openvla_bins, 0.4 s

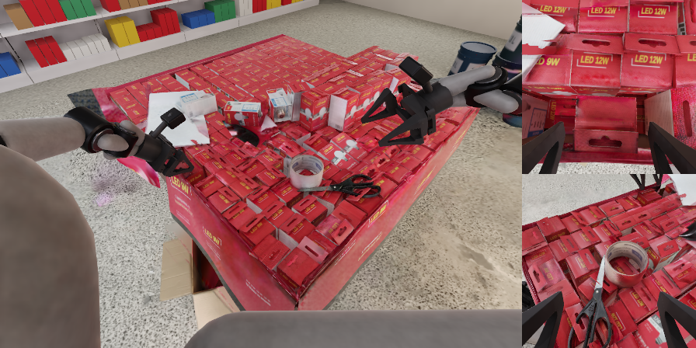R 235 -91 531, -85 46 27, -17 -72 68, 75. L -205 -33 674, 50 25 83, 68 48 -55, 68. Base. Camera 500, -1 -69 -73

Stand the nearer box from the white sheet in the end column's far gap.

128 128 128 128 128 128 214 105 127 72 127 126 129 254 128 128 128
